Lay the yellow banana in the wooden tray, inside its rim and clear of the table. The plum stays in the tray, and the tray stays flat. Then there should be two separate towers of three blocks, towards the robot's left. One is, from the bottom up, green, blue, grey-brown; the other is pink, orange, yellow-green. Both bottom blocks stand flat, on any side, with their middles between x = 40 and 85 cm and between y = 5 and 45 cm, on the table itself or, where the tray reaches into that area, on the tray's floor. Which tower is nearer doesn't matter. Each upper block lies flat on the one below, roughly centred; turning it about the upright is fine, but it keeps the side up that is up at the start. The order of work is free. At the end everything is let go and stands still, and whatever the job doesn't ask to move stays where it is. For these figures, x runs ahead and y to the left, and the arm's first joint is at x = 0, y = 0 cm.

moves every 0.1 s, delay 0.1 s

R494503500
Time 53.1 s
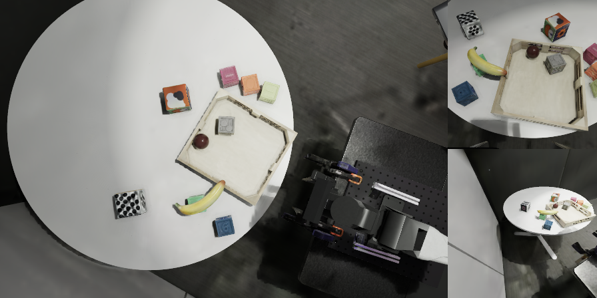C587 R549705237431568525535501594074

R487507500500499500500
R469518500500491499500
R454530500500483496500
R445541498500472493500
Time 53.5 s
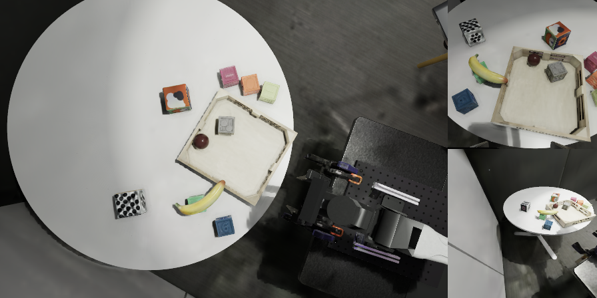C587 R542705238428565524532501595074

R443543494500464492500
R442539493501457494500
R441536492502453497500
R442537492502453498500
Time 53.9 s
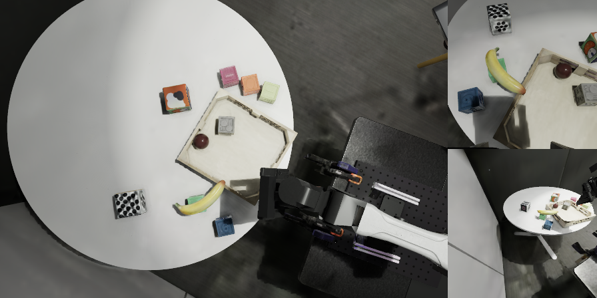C587 R523717238429570500500500600074

R444540492502453497500
R447542490502459498500
R450541488502464501500
R458537485501475502500
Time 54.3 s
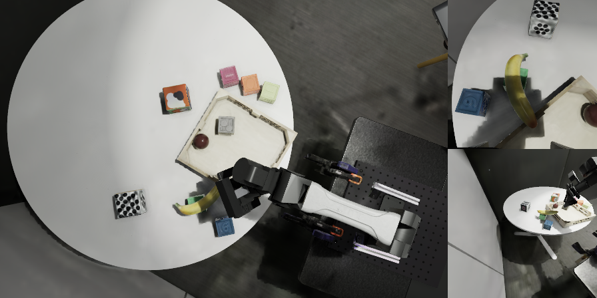C587 R504728238438573472459500591074

R463534481501483503500
R478530480499490500500
R488527483498494498500
R496522490498497497500
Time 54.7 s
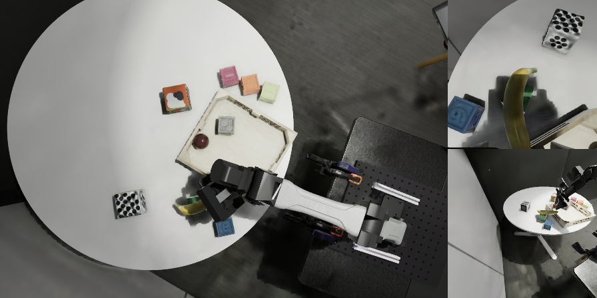C587 R493735233441572463445497583074

R498518496499498497500
R499517496499498497500
R499517496499498497500
R500519496499498496500
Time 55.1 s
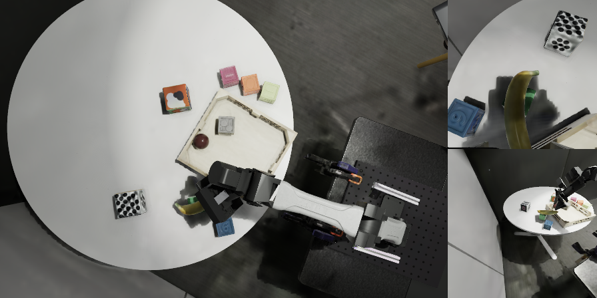C587 R492735233441572463444497583074

R500519496499498496500
R502517496498499496500
R502511496499499497500
R502504497
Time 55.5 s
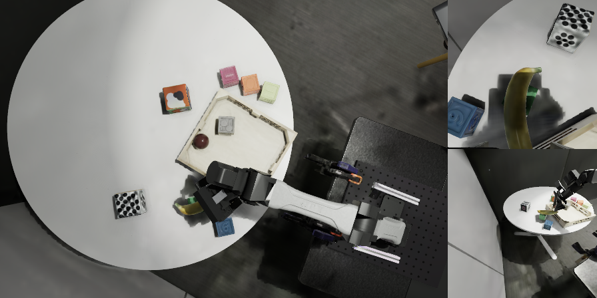C587 R492739232443573462443499582074

R501501498
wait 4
R496506497
R492512494499500500500
R484519488
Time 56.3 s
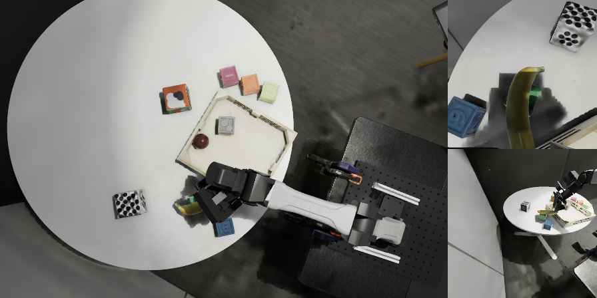C587 R492740231444573461443499582074

R478523485499500499500
R478520486
R481515490
R487508496500503501500
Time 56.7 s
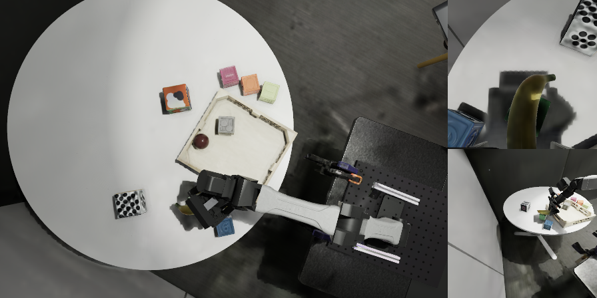C587 R487749225447574458440502580074

R489503501500504501500
R492499504501504501500
R494499504501504501500
R496499504501503501500
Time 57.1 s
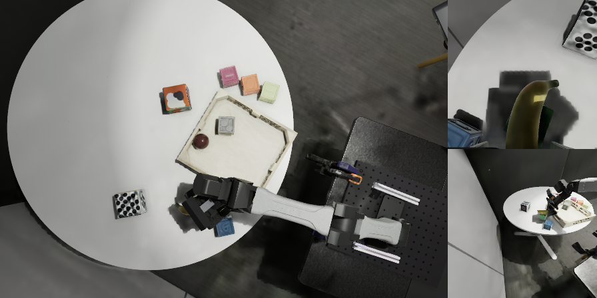C587 R484751224446573458440502580074

R496499504501503500500
R497500504501503500500
R497500504501503500500
R499500503
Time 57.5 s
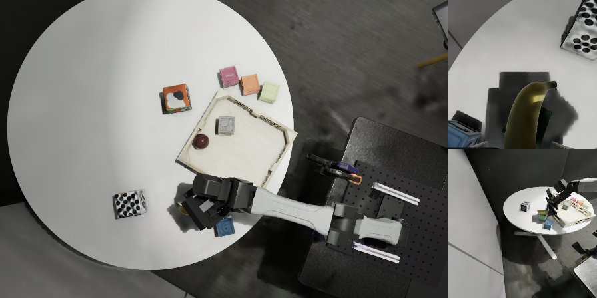C587 R484750224445573458441502581074

R499500503
R499500502
hold
hold
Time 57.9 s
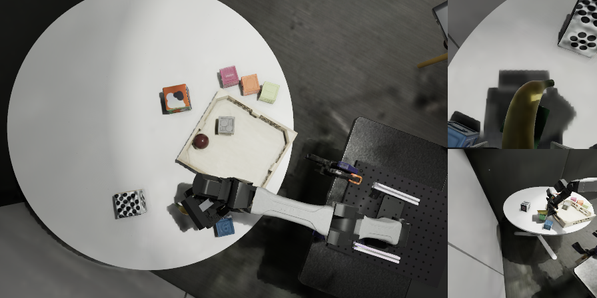C587 R484751225445573460442501582074

hold
hold
R500500500500500500460
R500500500500500500460
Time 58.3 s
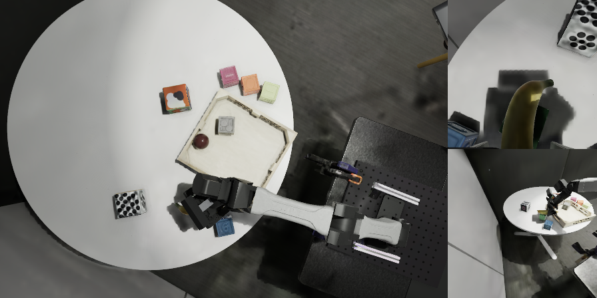C587 R484751225445573460443501582066

R500500500500500500460
R500500500500500500462
R500500500500500500469
R500500500500500500471
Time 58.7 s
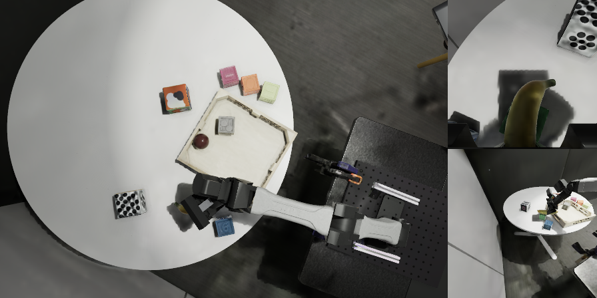C587 R484751225445573460443501582029

R500500500500500500471
R500500500500500500471
R498479500501500503490
R496459501501500506490
R498451502501500506490
R499448502501500506490
R511453513501500504490
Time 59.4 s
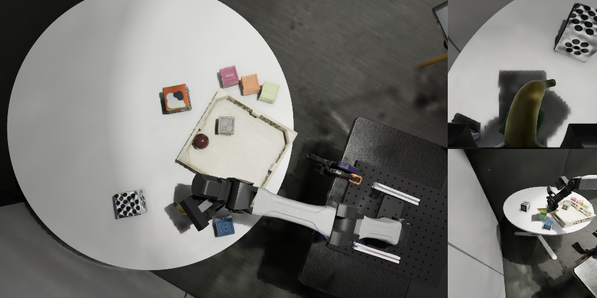C587 R483746225444573461443500582029

R520457526501500503490
R533467543501499503490
R539471561501499505490
R547482571501498505490
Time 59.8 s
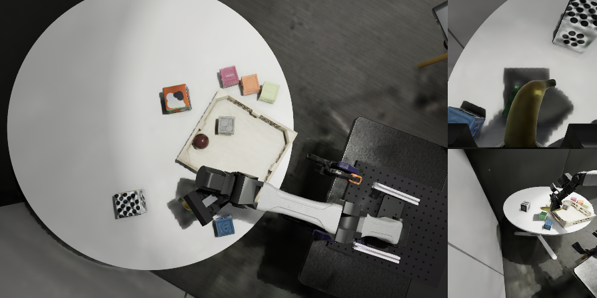C587 R489742232447575461444503583029

R549494569501497504490
R542505559501495505490
R534509550502494507490
R523514531502493507490
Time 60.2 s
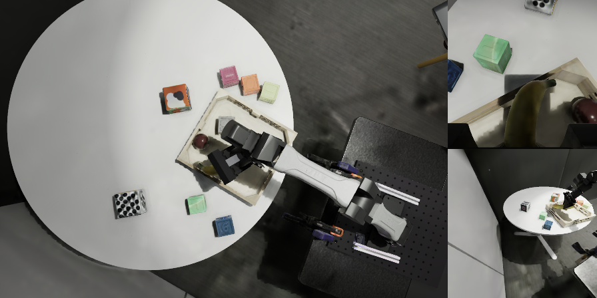C587 R504746258445575463447503585029

R516522517501493506490
R509523503500494505490
R505523494499495504490
R505519490498496502490
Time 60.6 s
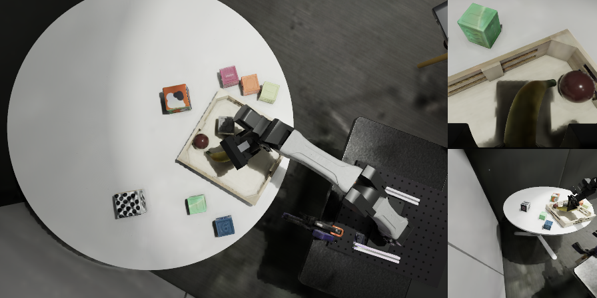C587 R509755266443574464445498584029

R507515490497497500490
R506510491497497500490
R506509491497497500490
R505507491497497500490
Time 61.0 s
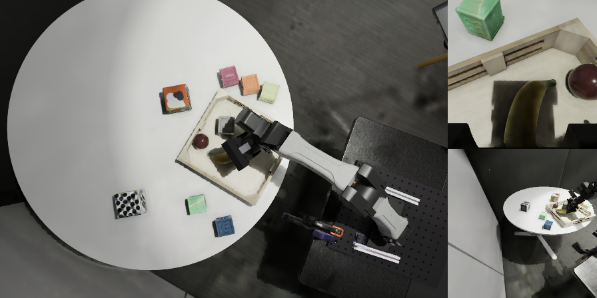C587 R510760265444574464444499583029

R505505492497498500490
R503503493497498500490
R504503493497498500490
R503503493497498500490
R503503493497498500490
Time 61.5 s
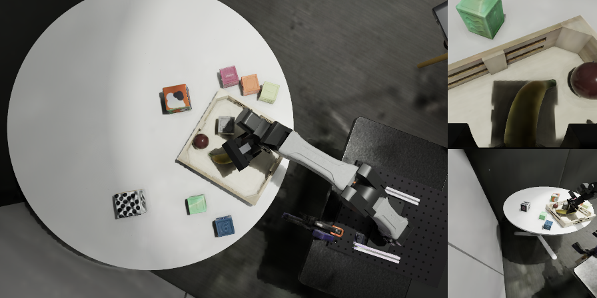C587 R510761265444574463444499583029

R503503493498498500490
R503503495
R502501497
R500498499
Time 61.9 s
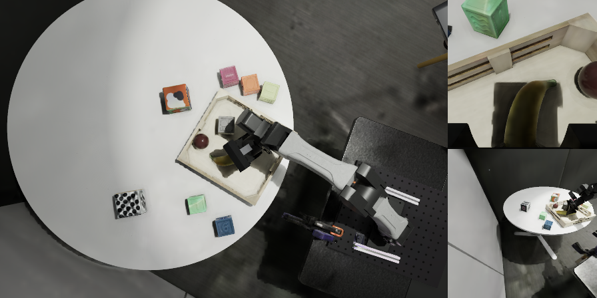C587 R511762263445573461443501582029

R500498500
R500498500
R500498500
R500498500
R499497501
R499497501
R499497501
R499498501
R500498501
R500498501
R500498501
R500498501
R500498501
R500498501
R500498501
R500498501500500500540
R500498501500500500540
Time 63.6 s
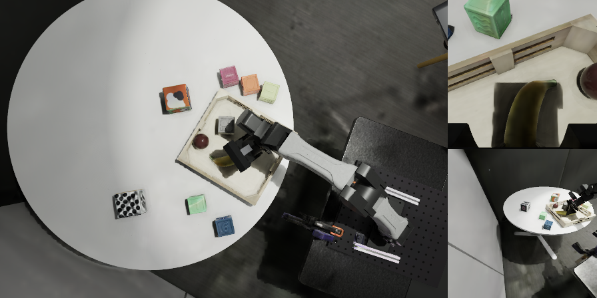C587 R511762263445573460443501582030

R499498501500500500540
R499498501500500500520
R499498501
R499498501
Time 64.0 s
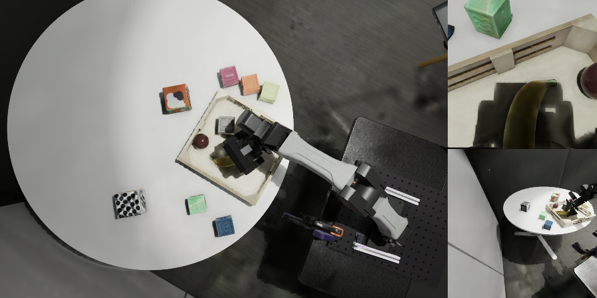C587 R511762263445573460443502582073

R499498502
R497479503502500503500
R496461505504500506500
R499443496504501506500
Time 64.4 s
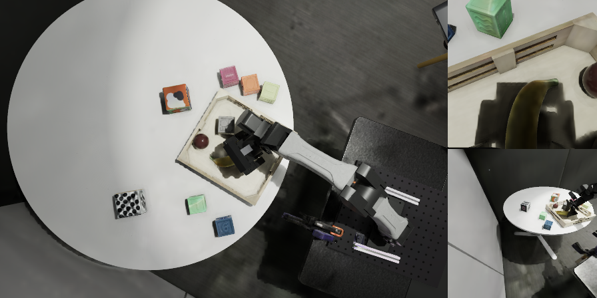C587 R512761262446573459443503582073

R502430488504502506500
R503436468503506506500
R504453450500510504500
R510484430495515499500
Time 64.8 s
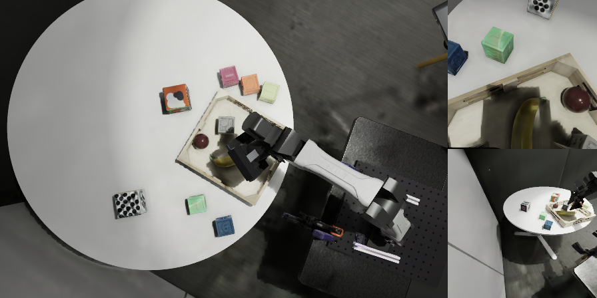C587 R511740258437570465444491583073

R516506421492519494500
R521520418490523491500
R520522421490525491500
R514521431492525492500
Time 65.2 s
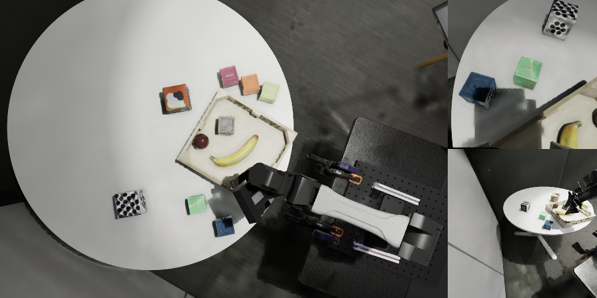C587 R512737231432568471454492589073

R509520440493523492500
R499520460495520494500
R491520475496516496500
R493524491498512496500
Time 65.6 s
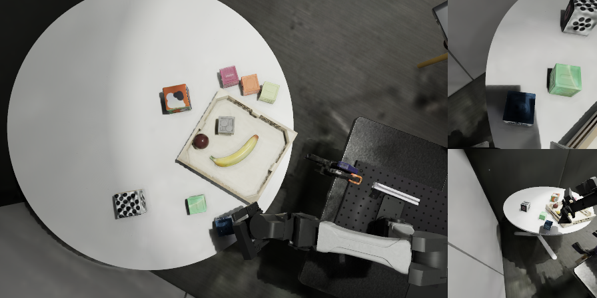C587 R512740208431569477467498594073

R500534499499509493500
R503533503499506492500
R504526503499504494500
R503520501499503496500
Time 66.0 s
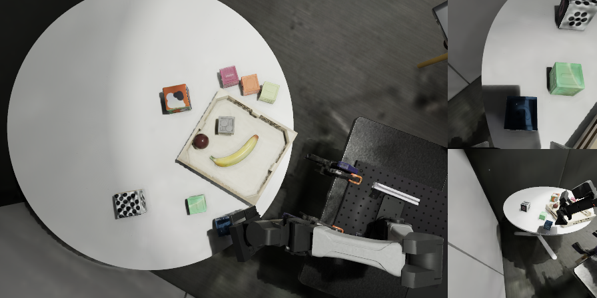C587 R511743207431570482474499597073

R503518501499502496500
R504518501499502496500
R504518500499501496500
R504516500499501496500
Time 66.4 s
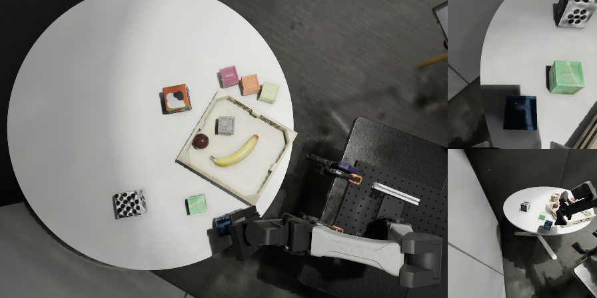C587 R511744207431570483475499597073

R505513501500501497500
R504508501
R502504500
hold
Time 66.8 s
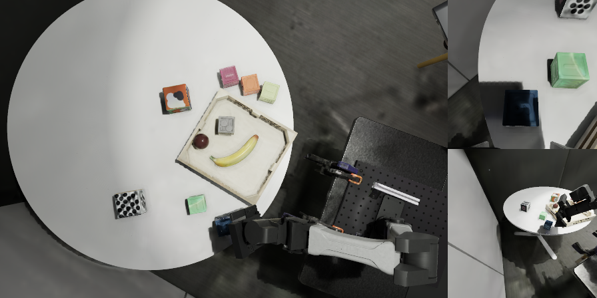C587 R512748207433572483476500597073

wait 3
R496504499
R491508498
R483515496500501500500
R474517495
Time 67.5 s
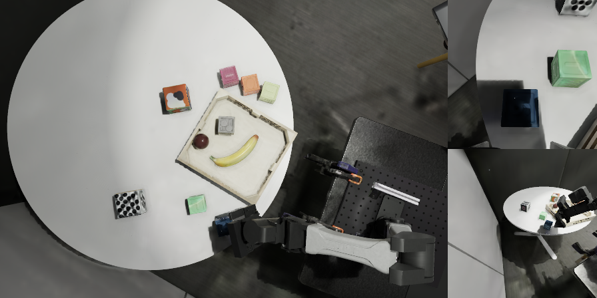C587 R511751207434573484476500597073

R469512495
R467506495500501503500
R471500497500501504500
R473497497500501505500
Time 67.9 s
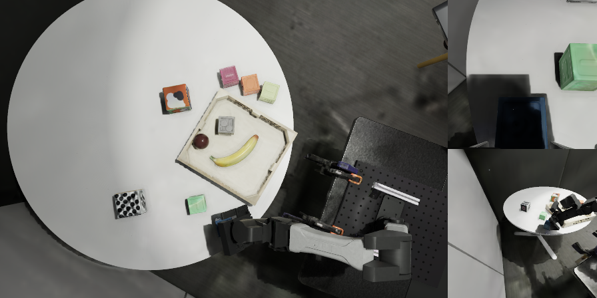C587 R506760205436575484477501597073

R479494498500501504500
R482493498500500504500
R485490499500500504500
R487489499500500504500
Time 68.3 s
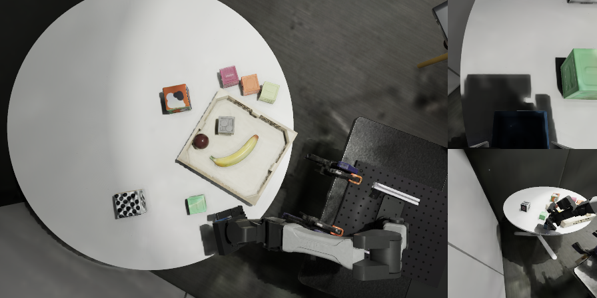C587 R502763205435574484478501597073

R487488499500500504500
R487487500500500504500
R488488499500500504500
R488488499500500504500
R491490499
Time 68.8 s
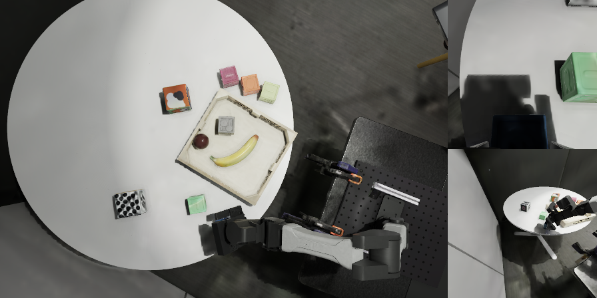C587 R501762205434574484478501598073

R494494500
R498497500
hold
hold
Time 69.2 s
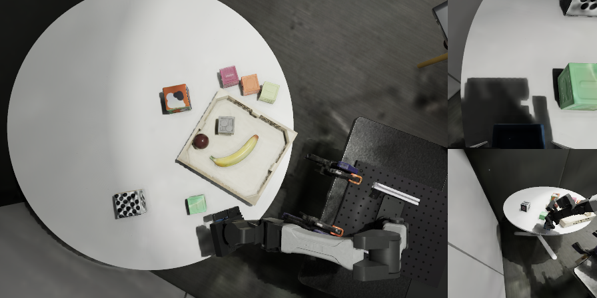C587 R499760205432572484478500598073

hold
R500500500500500500460
R500500500500500500460
R500500500500500500460
R500500501500500500460
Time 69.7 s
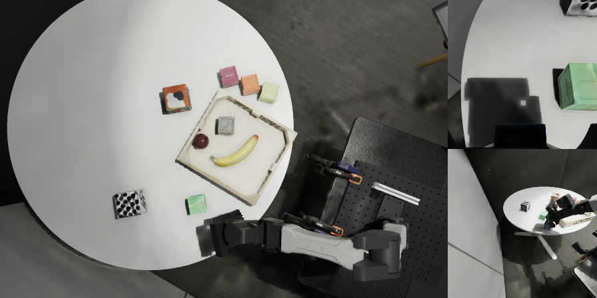C587 R499760204433572484478500598047

R500500501500500500460
R500500500500500500460
R497480500500500503490
R494461501500500505490
R496447501501500505490
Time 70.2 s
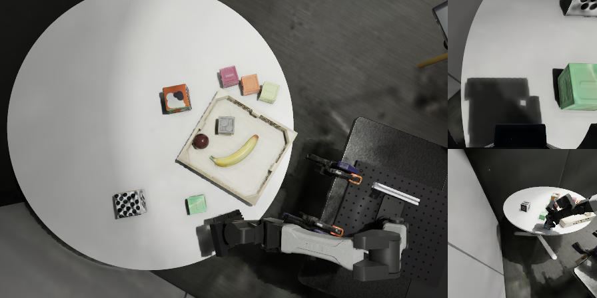C587 R499760204433573484478501598047

R497434501501500507490
R494425508501500507490
R492424514500501507490
R481440526500502505490
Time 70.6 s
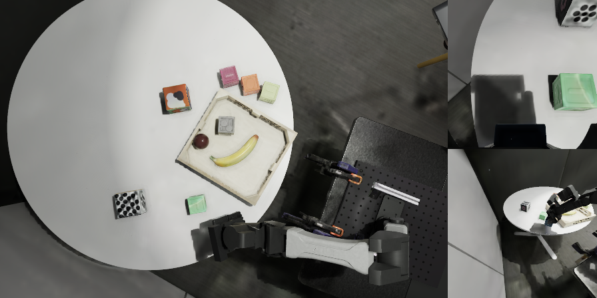C587 R499747205434574485478501598047

R473456536501502504490
R466481539501501502490
R467511534
R480527519499498495490
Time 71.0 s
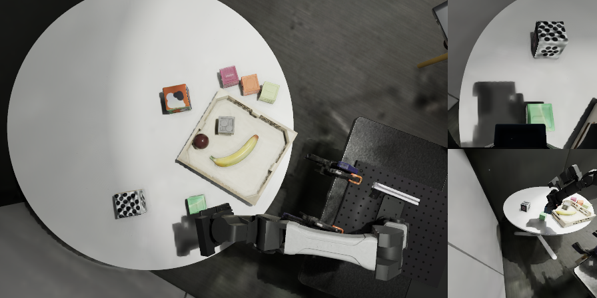C587 R488731215429569489483498599047

R488524509499497495490
R495508503499496498490
R495495501499496502490
R499493501499497502490
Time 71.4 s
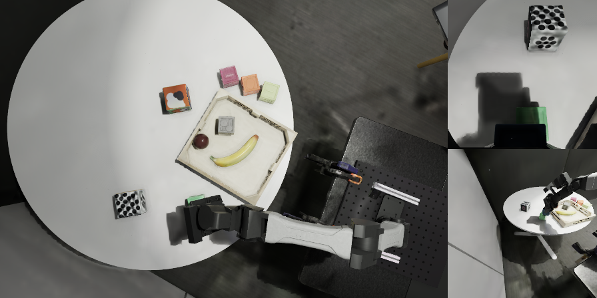C587 R484740219433573489483499599047

R501496502
R501497502
R501497502
R501497502
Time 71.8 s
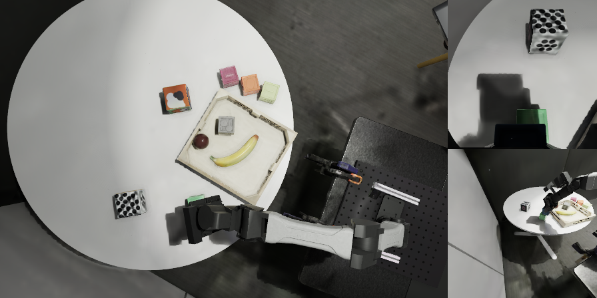C587 R483739218432573488482500598047

R501497502
R501497501
R500497500
R500497499
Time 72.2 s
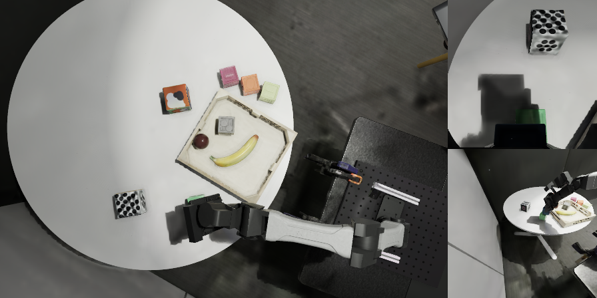C587 R483739219432572487481500598047

R500497500
R500497500
R500497500
R500497500
R500497500
R500497500
R499497500
R499497500
R500498500
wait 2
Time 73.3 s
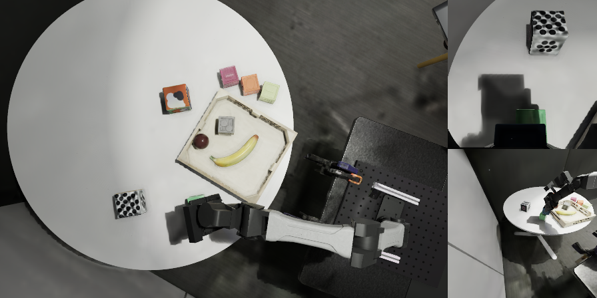C587 R483739219432572486481500598047

hold
R495500502
R490500505
R481502508
R476513511
R484533509500500496490
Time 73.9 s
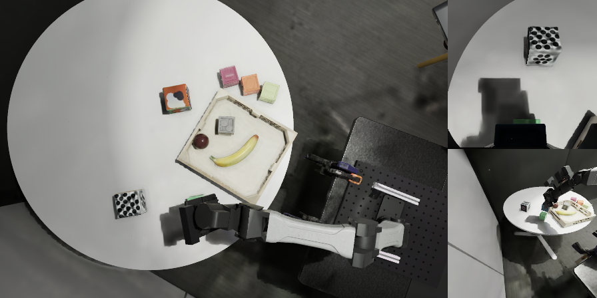C587 R479732220429569487481499598047

R491546506499500494490
R497545503499499494490
R497538502499499496490
R497529501
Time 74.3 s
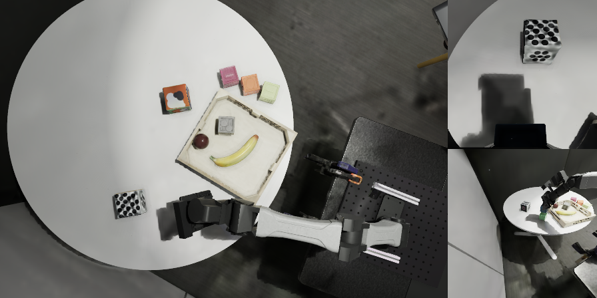C587 R476739222431571487481499598047

R500528501
R503530501499500496490
R504531500499500495490
R506531500499500494490
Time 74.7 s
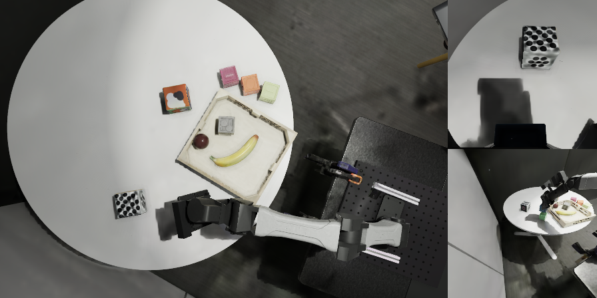C587 R474739222429569487481499598047

R505527500499500495490
R505527500499500495490
R505527501499500495490
R504523501499500495490
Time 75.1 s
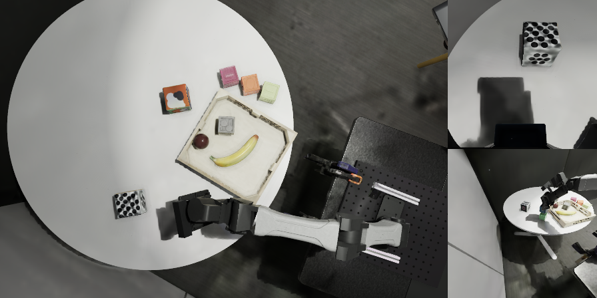C587 R475741222430570487481499598047

R503518501500500496490
R502512500
R501505500
hold
